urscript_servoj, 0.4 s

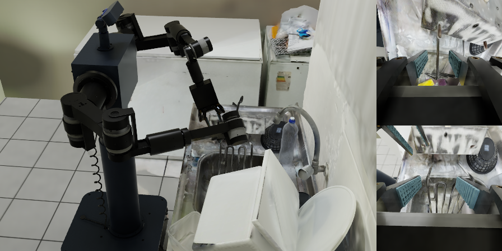R joints 1 49 -66 128 75 -70, 514 -147 132, 1 65 -76, 100 0 1, 68. L joints -18 106 -51 91 -89 10, 454 -35 127, 34 -1 -94, 92 23 33, 44. Camera 492 -1561 1166, -8 82 -56, 99 10 0
servoj([0.0241, 0.8487, -1.1602, 2.2340, 1.3006, -1.2206]) # right
rq_move(50) # right
servoj([-0.3205, 1.8463, -0.8864, 1.5903, -1.5569, 0.1714]) # left
rq_move(122) # left

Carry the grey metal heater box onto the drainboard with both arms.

servoj([0.0184, 0.8672, -1.1389, 2.2422, 1.3122, -1.2268]) # right
rq_move(47) # right
servoj([-0.3173, 1.8480, -0.8861, 1.5933, -1.5557, 0.1709]) # left
rq_move(117) # left
